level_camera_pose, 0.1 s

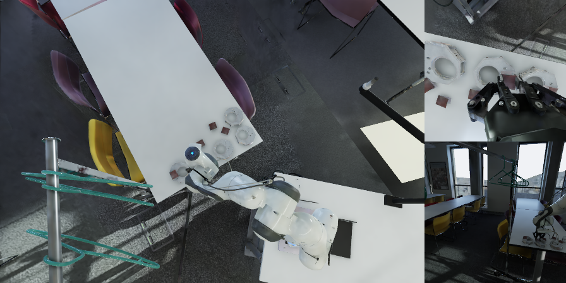R -92 1385 219, 0 100 -1, -73 0 -68, 34. Camera 1442, 0 97 26, 100 0 0
R477846305500600499427500432034

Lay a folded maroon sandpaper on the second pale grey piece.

R477846305500600499426500432000
